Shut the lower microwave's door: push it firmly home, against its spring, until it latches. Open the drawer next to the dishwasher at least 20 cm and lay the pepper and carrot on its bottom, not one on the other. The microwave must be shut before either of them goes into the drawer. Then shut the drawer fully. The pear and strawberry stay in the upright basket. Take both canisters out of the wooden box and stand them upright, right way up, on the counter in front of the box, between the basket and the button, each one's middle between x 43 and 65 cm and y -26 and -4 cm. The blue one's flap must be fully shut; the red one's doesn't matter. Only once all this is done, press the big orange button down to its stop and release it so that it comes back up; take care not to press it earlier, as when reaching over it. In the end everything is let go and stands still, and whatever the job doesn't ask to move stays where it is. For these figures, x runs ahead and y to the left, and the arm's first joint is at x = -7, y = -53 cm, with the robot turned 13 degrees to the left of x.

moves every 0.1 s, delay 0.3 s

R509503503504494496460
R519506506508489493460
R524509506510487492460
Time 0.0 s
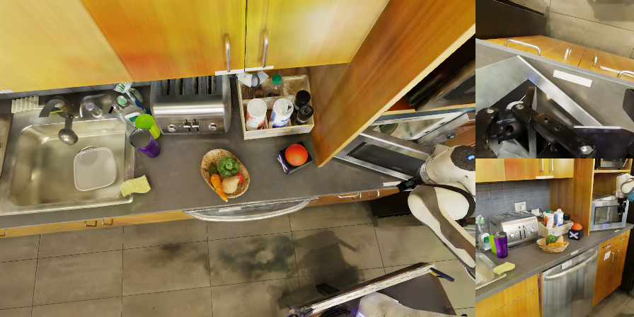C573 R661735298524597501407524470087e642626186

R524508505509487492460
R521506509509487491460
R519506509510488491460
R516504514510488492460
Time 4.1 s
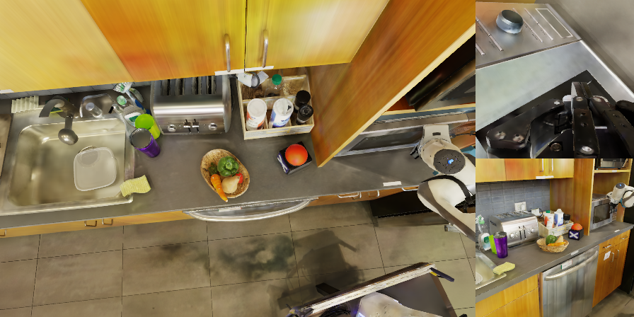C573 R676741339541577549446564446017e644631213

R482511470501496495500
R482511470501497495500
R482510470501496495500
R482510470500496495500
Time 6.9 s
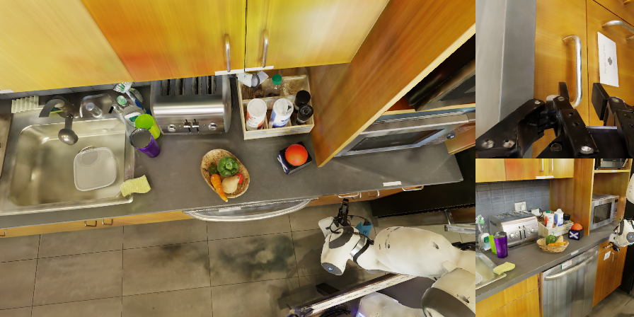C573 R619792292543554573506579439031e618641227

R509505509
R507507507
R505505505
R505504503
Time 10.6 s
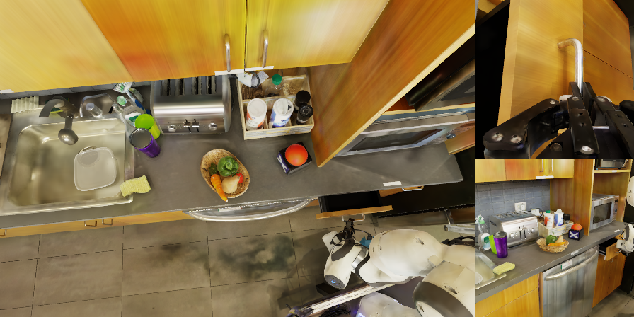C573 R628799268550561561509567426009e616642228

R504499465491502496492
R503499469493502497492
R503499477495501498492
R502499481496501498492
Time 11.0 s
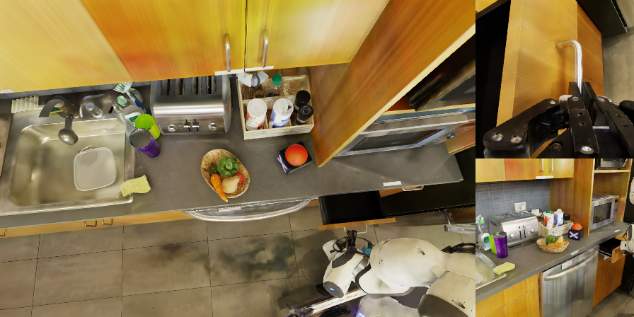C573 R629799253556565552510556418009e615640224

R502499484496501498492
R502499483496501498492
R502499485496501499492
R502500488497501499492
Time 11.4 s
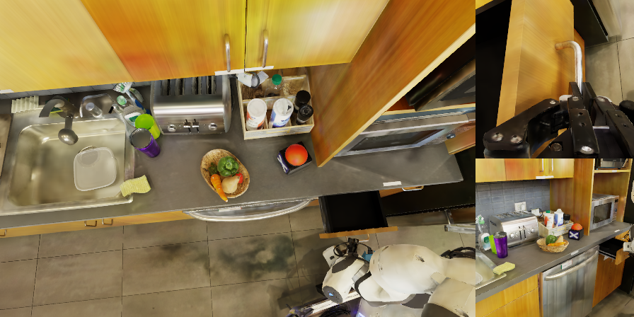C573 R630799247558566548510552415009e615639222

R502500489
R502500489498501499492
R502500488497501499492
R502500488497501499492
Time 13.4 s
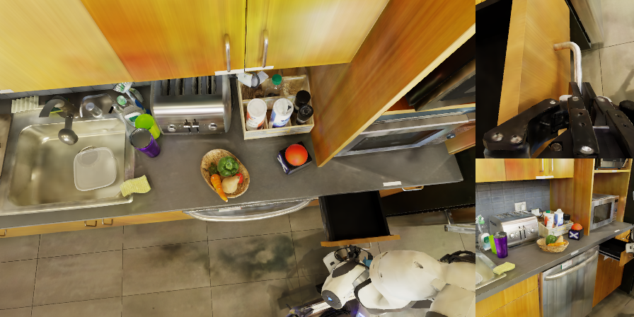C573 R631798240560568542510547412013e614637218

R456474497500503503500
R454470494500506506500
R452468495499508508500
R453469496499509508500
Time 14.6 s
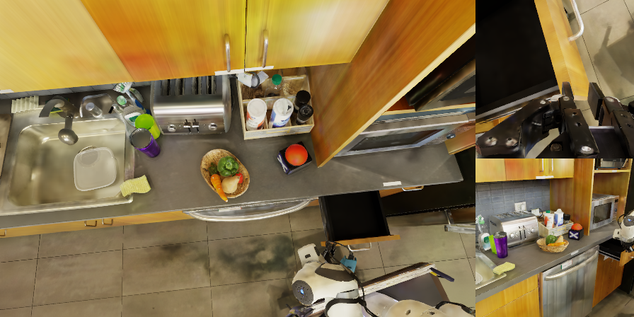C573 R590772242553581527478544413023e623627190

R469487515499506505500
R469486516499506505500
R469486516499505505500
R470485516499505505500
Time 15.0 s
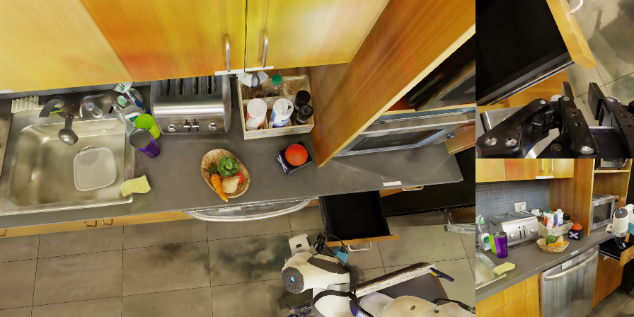C573 R580767246549584523468541415023e623627191

R470486516499506505500
R470486516499506505500
R469486516499506505500
R469486517500506504500
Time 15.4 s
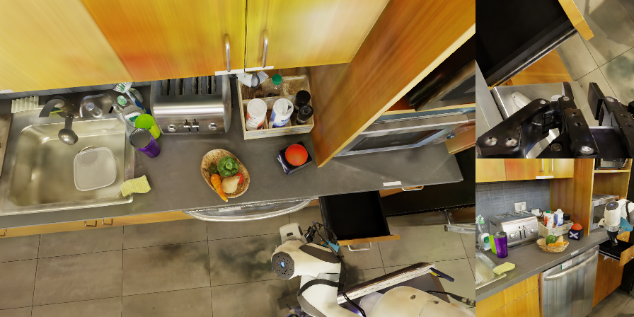C573 R567760252544588518458538417023e621628195

R469486516500506504500
R469486516500506505500
R470485516499506505500
R471485516499506505500
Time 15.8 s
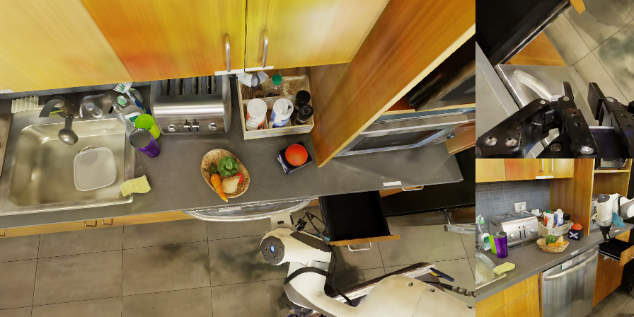C573 R553754259538592513447533422023e618630201

R469486517499506505500
R469487517500506505500
R470486516500506505500
R470486516500506505500
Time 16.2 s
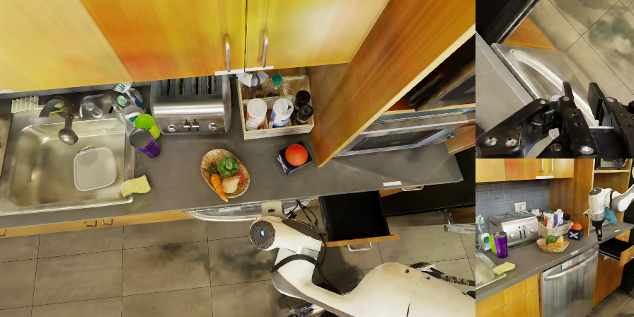C573 R543748264532594510439528426023e615632205

R470486517499506505500
R469487517499506505500
R468488518499506505500
R469489517500506504500
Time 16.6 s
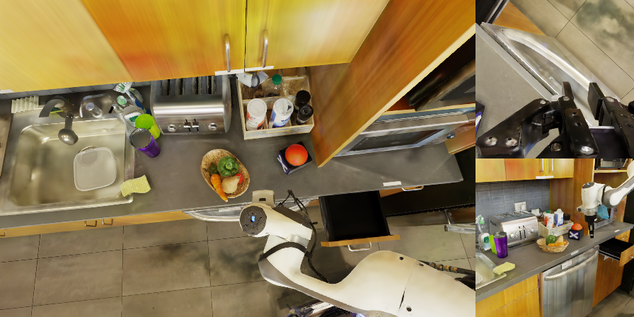C573 R531742269525596507431523431023e612635211

R468491518500507504500
R468493519500507505500
R468495519499506505500
R468496519499506505500
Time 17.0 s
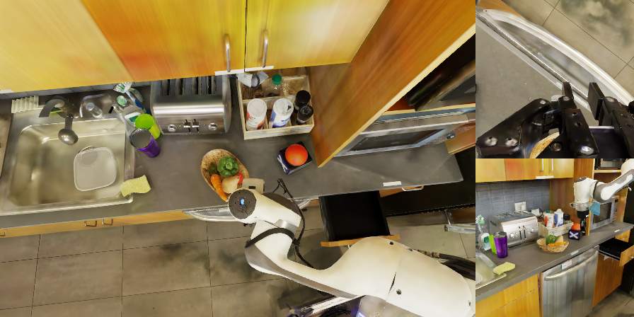C573 R518737275519598504423517438023e607640217

R467499519500506505500
R467501519500507505500
R470503518500506504500
R473503517500505504500
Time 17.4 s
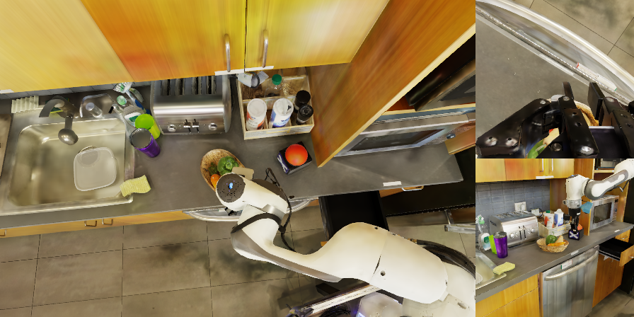C573 R504735282511599501417510445023e600647223

R480503513500504503500
R484502511500504502500
R487502510500503501500
R488502510500502501500
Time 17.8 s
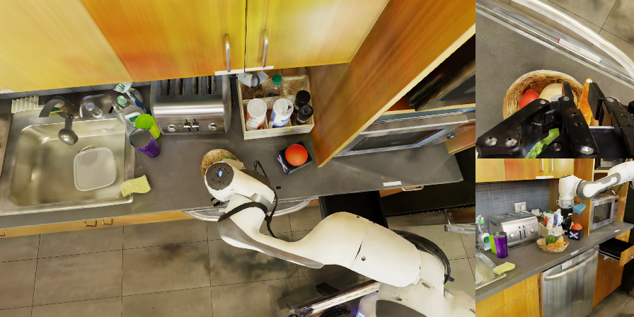C573 R493736287505600500413504451023e594655228

R490503509501502501500
R492502508501502501500
R493502506501502501500
R494502507
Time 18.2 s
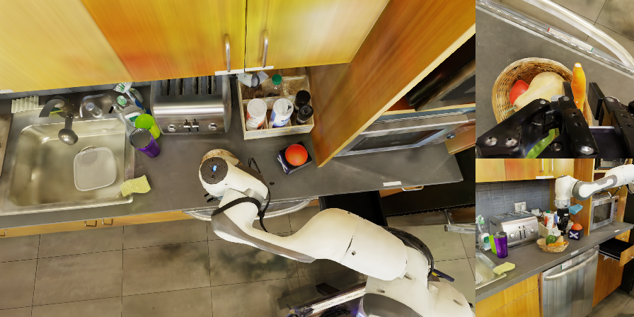C573 R488737290502600499411502453023e590660230

R494502508500502501500
R494502507
R496502505
R499502504
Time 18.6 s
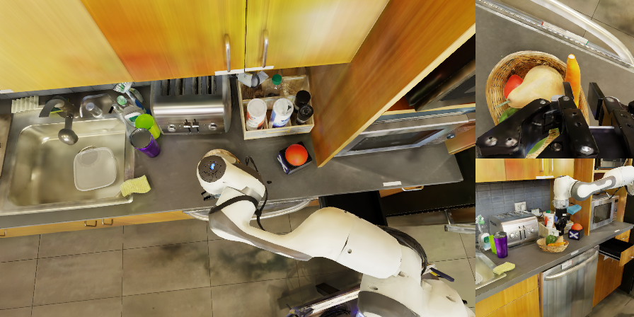C573 R486737291501600499411500455023e588662230

R500501504
R501502504
R500502503
R500502503
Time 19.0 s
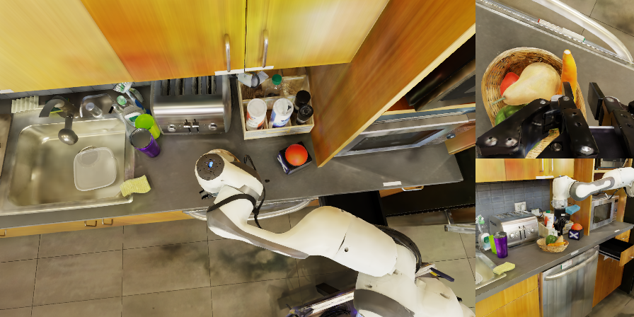C573 R485737291501600499410500455023e587664231

R500501503
R500500502
hold
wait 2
R500509501501501500520
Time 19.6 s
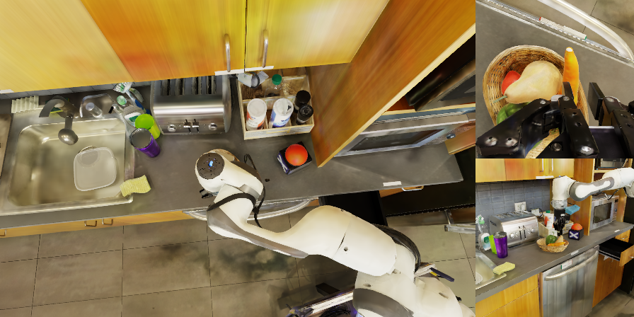C573 R485737292501600499410500456023e587664231

R500518502501501500520
R500524502501500501517
R500522502500500501508
R501511501
R500510500
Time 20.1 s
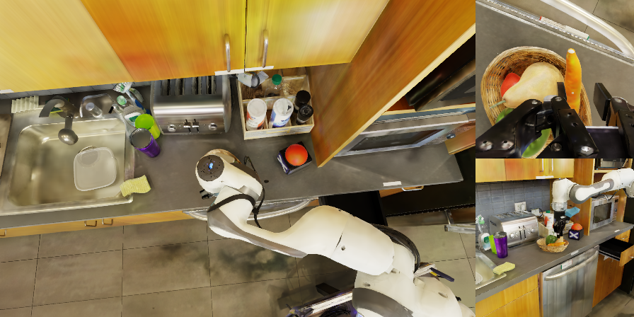C573 R485744293501600500410501456043e587665231

R499511500
R499514500
R500512501
R500508500
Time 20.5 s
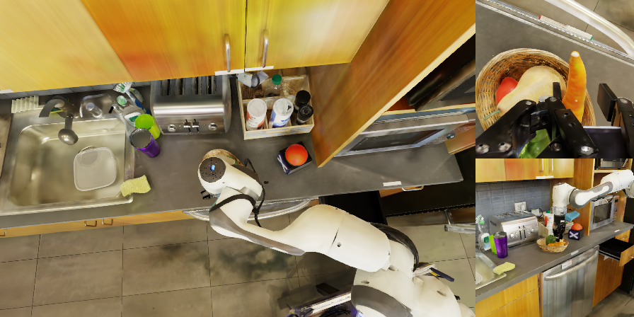C573 R485748292501600500410500456043e587666232

R500506500
R500507500
R500508500
R500508500
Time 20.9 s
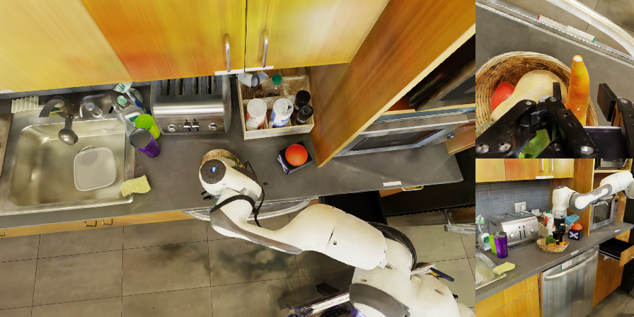C573 R485752293501600500410500456043e587667233

R500504500
hold
hold
hold
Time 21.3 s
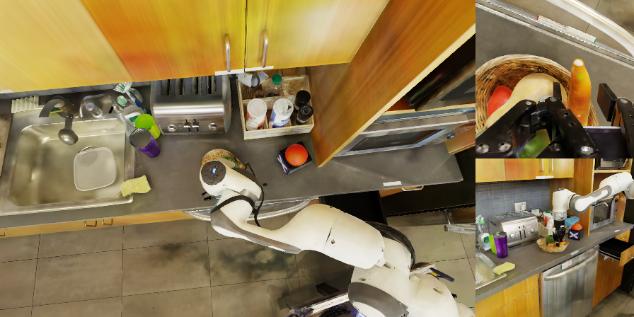C573 R485755293500600500410500456043e587667233

hold
hold
hold
hold
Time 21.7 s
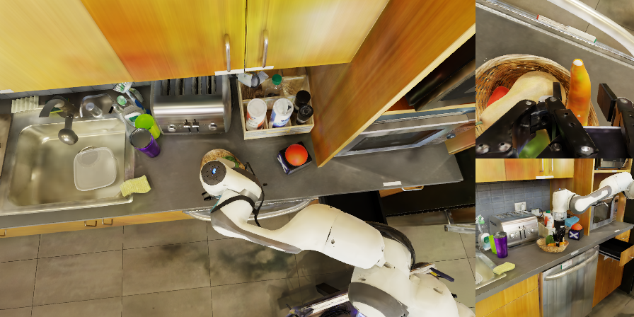C573 R485755293500600500410500456043e587667233

R500500500500500500460
R500500500500500500460
R500499500500500500461
R500499500500500500471
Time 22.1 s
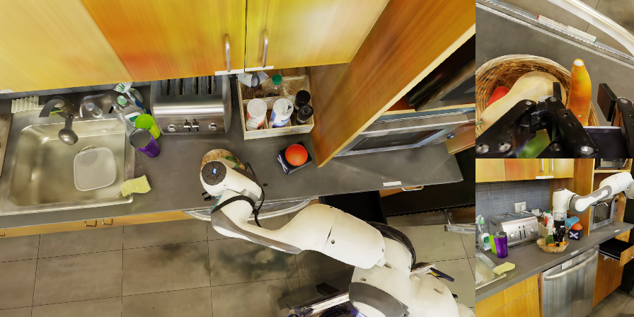C573 R485755293500600500410500456035e587667233

R497490499502498501479
R494480498503496502481
R494470495504497502481
R495468495504498502481
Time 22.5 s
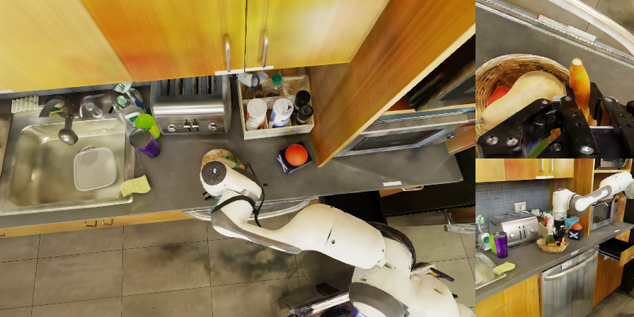C573 R484754293500600501410500456020e587666232

R497465493506500502490
R498461492507502503490
R500457490508503503490
R501457491508503503490
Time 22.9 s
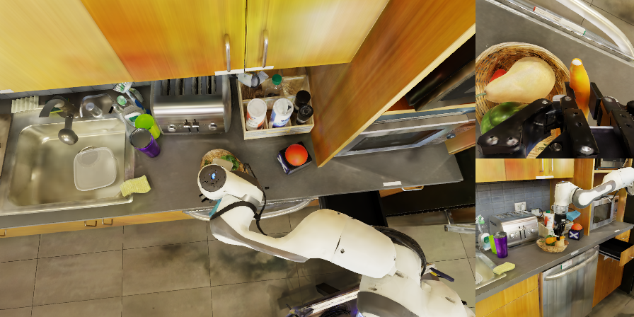C573 R482740291496600508412500453020e590659228

R501478496505502502490
R500497499
R499507503
R498502502
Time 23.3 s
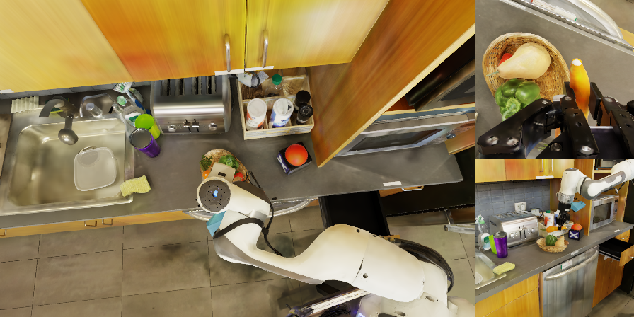C573 R482723287492598518410501456020e594651223

R500496501
R500498500
hold
hold
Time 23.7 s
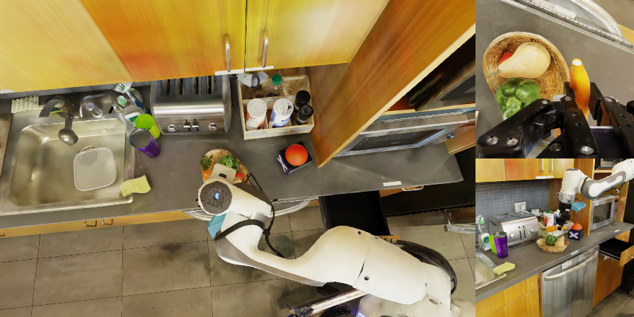C573 R482725288492598518410500456020e594650222

hold
hold
hold
hold
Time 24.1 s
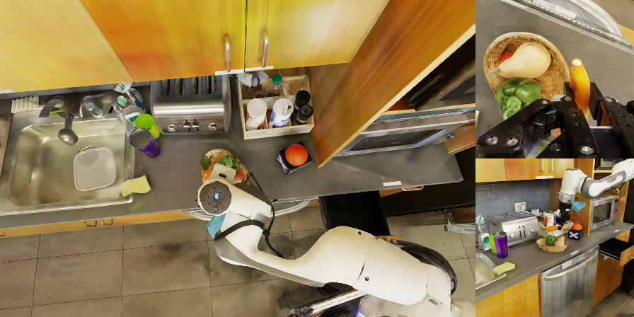C573 R481725288492598518410500456020e596648221

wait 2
R514499494500502499490
R528499488501504498490
R537498485501506498490
R535498485502506499490
R533501486501505499490
R532501486502505499490
R533500486502505498490
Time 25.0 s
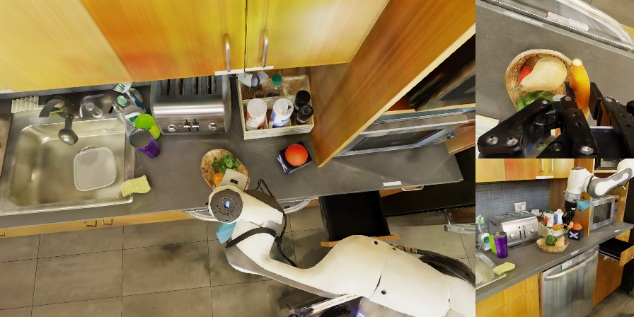C573 R494724283496598519407504463020e602641215

R533500487502505498490
R533502488501506498490
R534503489501506499490
R534504489502505499490
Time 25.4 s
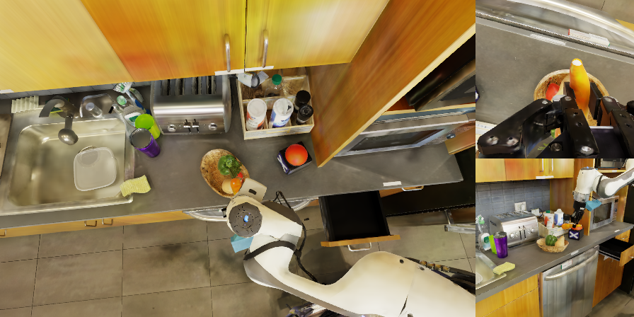C573 R509724277501598522404508471020e611634206

R534505489502505499490
R535506490502506498490
R534507492501506498490
R534508494502505498490
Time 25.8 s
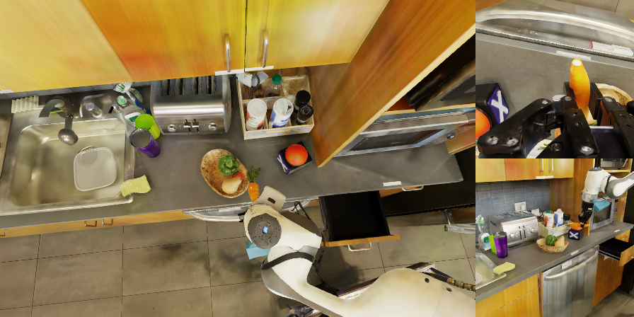C573 R523725273506597523403511480020e619630199

R534509494502505499490
R534511495502505499490
R534511495502505498490
R534511496502506498490
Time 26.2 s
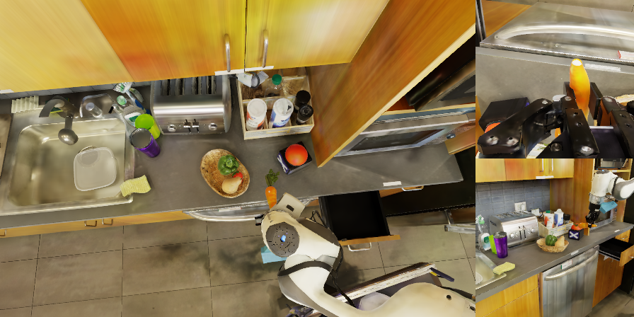C573 R535728271510597524402513487020e624627192

R535511496502506498490
R534511497502505498490
R534512497502505498490
R534511496502505498490
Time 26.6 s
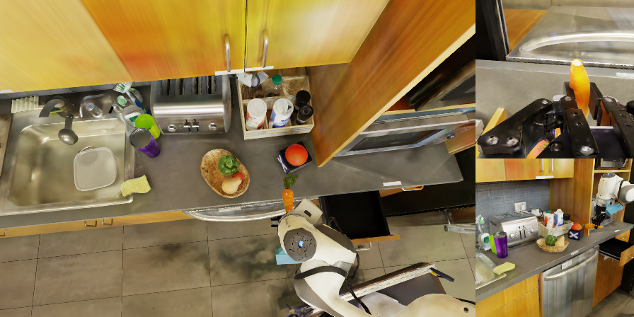C573 R550732269515596525401516496020e630626186

R534511496502505498490
R534510497502505498490
R534511497502505498490
R535512497502505498490
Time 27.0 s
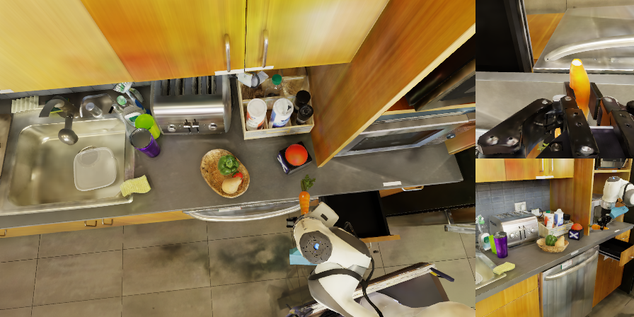C573 R565737268520595525402520505020e635626180

R535512496503505498490
R534511496503505498490
R534511496502505498490
R534511496502505498490
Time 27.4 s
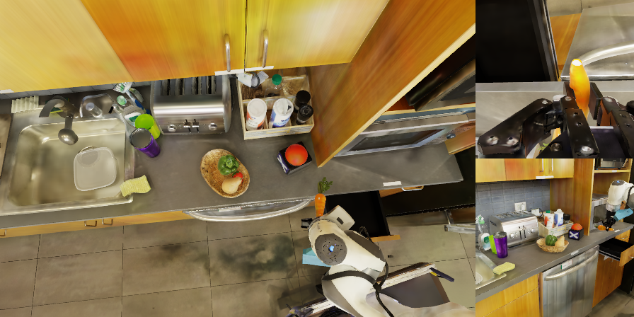C573 R578741267525594525403522512020e638626175

R534511497502505498490
R534511497502505498490
R534511497502505498490
R534511497502505498490
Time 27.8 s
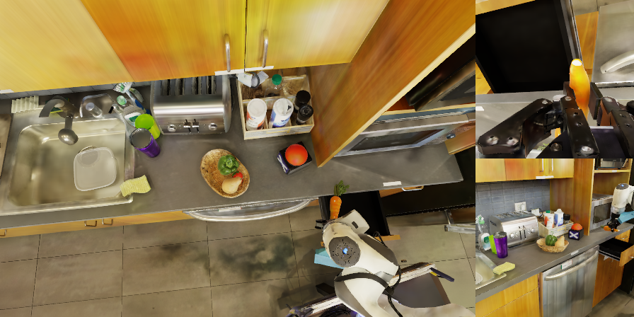C573 R591745265529592525405525520020e641627170

R534512496502505498490
R533514497502505498490
R532517497503505498490
R528522498502505498490
